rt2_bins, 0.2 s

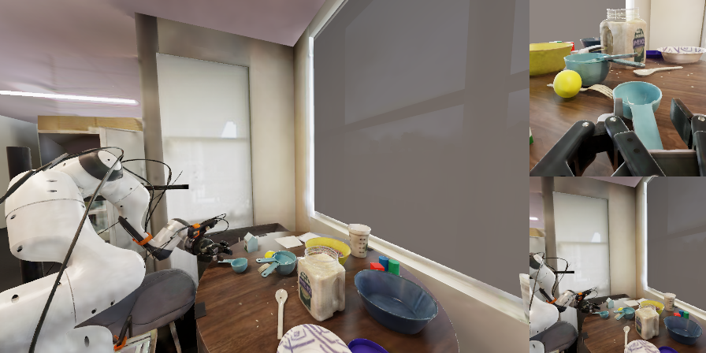R 355 203 44, 52 -85 2, -85 -52 -3, 49. Camera 215 -456 400, 44 90 -6, 90 -44 -2

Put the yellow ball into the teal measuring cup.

0 128 128 128 128 128 128 115
